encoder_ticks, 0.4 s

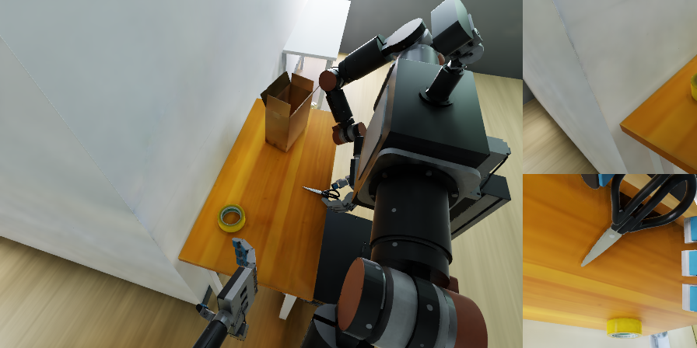R joints -49 85 117 87 -91 -44 -109, 124 -75 23, 82 8 -56, -6 -97 -23, 74, tips -100 -53 143, -123 -146 145, -94 -159 142, -66 -176 139. L joints -93 -52 -123 92 -102 -129 -26, 390 473 164, 94 -1 -34, -1 -100 2, 144, tips -104 36 147, -157 205 127, -127 221 127, -94 233 128. Camera 194 601 942, 22 -57 -79, -93 -36 0
1489,3018,3379,3040,1015,1546,811,74,-100,-53,143,-123,-146,145,-94,-159,142,-66,-176,139,988,1452,644,3095,888,581,1756,144,-104,36,147,-157,205,127,-127,221,127,-94,233,128

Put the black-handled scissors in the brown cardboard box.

1467,3022,3368,3033,1031,1529,766,40,-98,-60,140,-117,-137,144,-71,-124,130,-45,-140,126,988,1452,644,3095,888,581,1756,144,-104,35,147,-157,205,127,-127,222,126,-94,234,127
